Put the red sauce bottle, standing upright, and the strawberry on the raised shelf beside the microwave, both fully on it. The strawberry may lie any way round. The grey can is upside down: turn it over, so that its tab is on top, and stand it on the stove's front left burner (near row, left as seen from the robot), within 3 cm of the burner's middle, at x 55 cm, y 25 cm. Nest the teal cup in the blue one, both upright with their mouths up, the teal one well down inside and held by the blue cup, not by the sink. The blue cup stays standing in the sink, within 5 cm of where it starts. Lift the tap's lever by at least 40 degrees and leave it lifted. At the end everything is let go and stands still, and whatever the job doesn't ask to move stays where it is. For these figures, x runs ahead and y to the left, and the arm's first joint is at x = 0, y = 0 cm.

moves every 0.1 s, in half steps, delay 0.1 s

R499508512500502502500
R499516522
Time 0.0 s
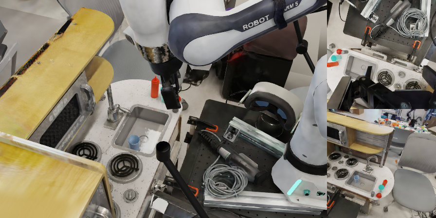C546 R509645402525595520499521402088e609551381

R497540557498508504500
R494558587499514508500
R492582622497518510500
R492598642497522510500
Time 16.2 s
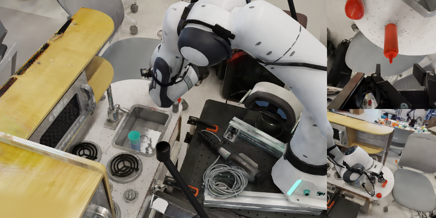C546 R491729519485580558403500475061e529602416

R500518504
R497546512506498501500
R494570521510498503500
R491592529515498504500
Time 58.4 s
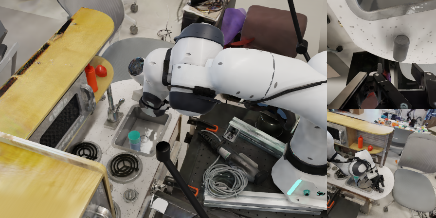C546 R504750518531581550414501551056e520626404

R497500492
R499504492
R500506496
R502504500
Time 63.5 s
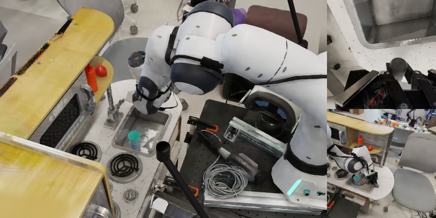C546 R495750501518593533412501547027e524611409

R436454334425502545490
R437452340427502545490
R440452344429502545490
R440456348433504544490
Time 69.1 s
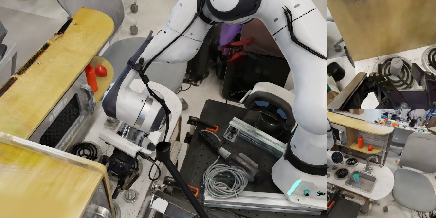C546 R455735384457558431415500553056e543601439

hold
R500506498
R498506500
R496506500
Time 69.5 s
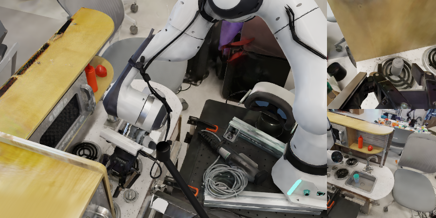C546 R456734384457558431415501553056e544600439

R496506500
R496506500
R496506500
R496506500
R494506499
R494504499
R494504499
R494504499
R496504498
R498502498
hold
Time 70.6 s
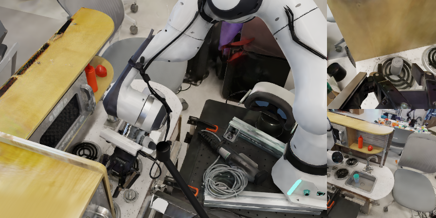C546 R456734384457558431416501554056e544600439

hold
hold
hold
hold
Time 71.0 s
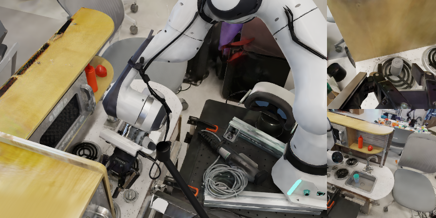C546 R456734384457558431415501553056e543601439

hold
hold
hold
hold
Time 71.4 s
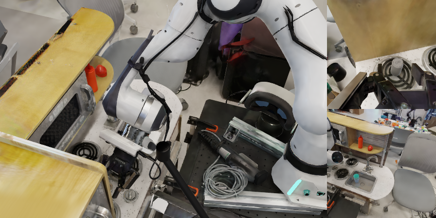C546 R456734384457558431415501553056e543601439

hold
hold
hold
hold
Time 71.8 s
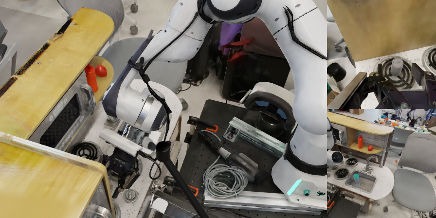C546 R456734384457558431415501553056e543601439

done
